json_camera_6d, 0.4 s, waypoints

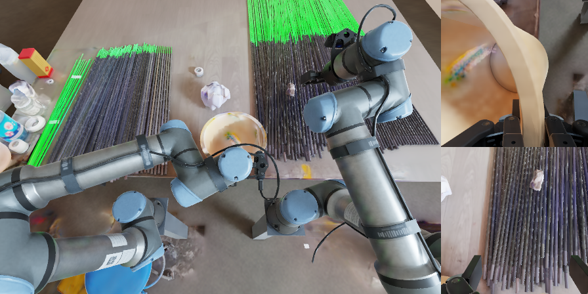R 331 -217 713, -1 -3 100, 100 -1 1, 88. L 41 72 757, 3 12 99, 0 99 -12, 19. Camera 1789, -2 -46 -89
{"right": {"position": [0.331, -0.217, 0.713], "rotation": [-0.005, -1.000, -0.029, 1.000, -0.005, 0.006], "gripper": 0.088}, "left": {"position": [0.041, 0.072, 0.757], "rotation": [1.000, -0.005, -0.027, 0.002, 0.993, -0.118], "gripper": 0.019}}

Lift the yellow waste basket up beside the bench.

{"right": {"position": [0.331, -0.217, 0.713], "rotation": [-0.005, -1.000, -0.029, 1.000, -0.005, 0.006], "gripper": 0.088}, "left": {"position": [0.024, 0.024, 0.811], "rotation": [1.000, -0.013, -0.022, 0.011, 0.995, -0.096], "gripper": 0.000}}
